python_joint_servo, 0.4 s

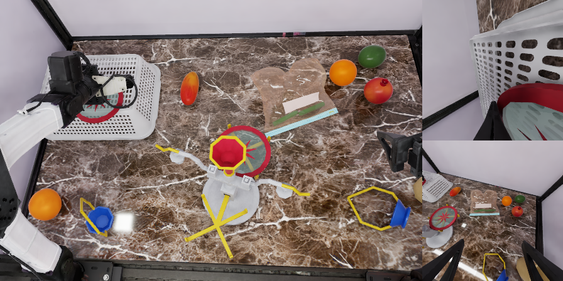R joints 21 51 62 -46 -1 -1, 269 -310 293, 77 27 -58, 33 -94 0, 95. L joints -4 105 68 -3 -5 87, 509 379 123, 77 3 -64, -64 -1 -77, 0. Camera -6 -5 850, 41 8 -91, 4 -100 -7
right.servo_j([0.374, 0.892, 1.086, -0.809, -0.016, -0.022])
right.gripper.move(0.095)
left.servo_j([-0.070, 1.829, 1.194, -0.046, -0.081, 1.526])
left.gripper.move(0.000)

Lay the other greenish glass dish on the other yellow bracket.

left.servo_j([-0.063, 1.831, 1.301, -0.161, -0.076, 1.530])
